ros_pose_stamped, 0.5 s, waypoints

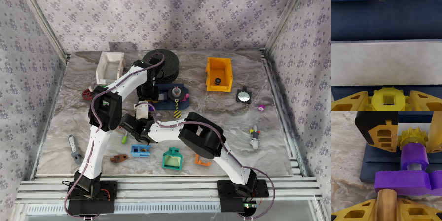R 339 108 34, 84 5 -54, 5 -100 -1, 14. L 411 84 38, 2 0 -100, 0 -100 0, 32. Camera -161 -6 947, 49 1 -87, -1 -100 -1
right_pose: {position: {x: 0.3390, y: 0.1079, z: 0.0338}, orientation: {x: -0.879, y: -0.020, z: -0.477, w: 0.017}}
right_gripper: {position: 0.0144}
left_pose: {position: {x: 0.4114, y: 0.0837, z: 0.0379}, orientation: {x: -1.000, y: 0.002, z: -0.012, w: 0.001}}
left_gripper: {position: 0.0320}

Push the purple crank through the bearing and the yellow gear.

right_pose: {position: {x: 0.3398, y: 0.1075, z: 0.0336}, orientation: {x: -0.877, y: -0.017, z: -0.480, w: 0.013}}
right_gripper: {position: 0.0111}
left_pose: {position: {x: 0.4133, y: 0.0830, z: 0.0402}, orientation: {x: -1.000, y: 0.003, z: -0.017, w: 0.003}}
left_gripper: {position: 0.0288}
